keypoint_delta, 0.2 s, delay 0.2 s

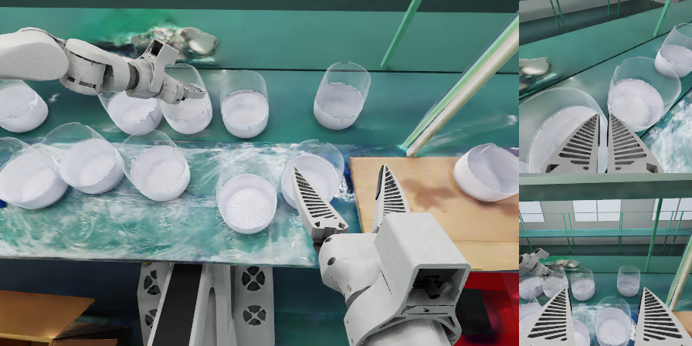R 114 334 173, -2 35 94, 100 2 1, 119. L -185 582 579, 43 73 53, 79 -1 -62, 13. Base. Camera 747, -1 89 46, 100 1 0

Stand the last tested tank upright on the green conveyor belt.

R500500500500500500500500500 L500512500489500509510500493 B500500500
